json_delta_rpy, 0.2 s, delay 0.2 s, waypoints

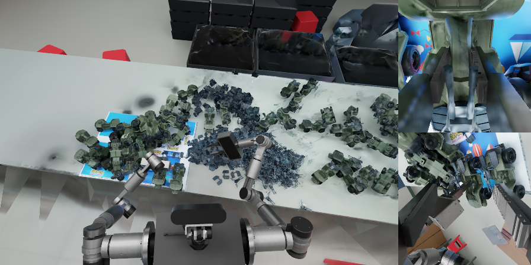R 496 -90 292, 19 77 -61, -47 -48 -74, 45. L 470 217 99, 18 -4 -98, 18 98 0, 18. Camera -105 9 1384, 55 -3 -83, -4 -100 1

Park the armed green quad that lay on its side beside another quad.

{"right": {"position": {"x": -0.1, "y": 0.2, "z": -0.3}, "rotation": {"roll": 0.0, "pitch": 0.1, "yaw": -0.3}, "grip": 0.50}, "left": {"position": {"x": -0.6, "y": 0.4, "z": -32.9}, "rotation": {"roll": 0.2, "pitch": -0.2, "yaw": 0.4}, "grip": 0.00}}
